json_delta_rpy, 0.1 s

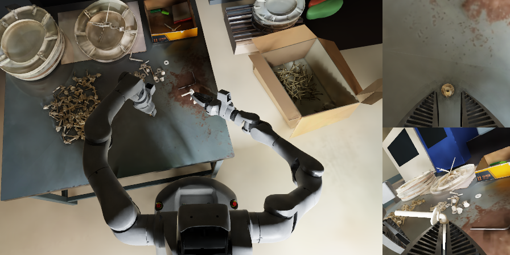R 640 12 143, 58 77 -26, 64 -63 -44, 5. L 588 246 40, 9 -5 -99, -44 -90 1, 36. Camera 4 30 1389, 34 0 -94, -2 -100 0

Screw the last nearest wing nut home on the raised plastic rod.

{"right": {"grip": 0.00}, "left": {"position": {"x": -1.3, "y": 1.0, "z": -7.4}, "rotation": {"roll": 0.4, "pitch": 0.8, "yaw": -0.1}, "grip": 0.31}}
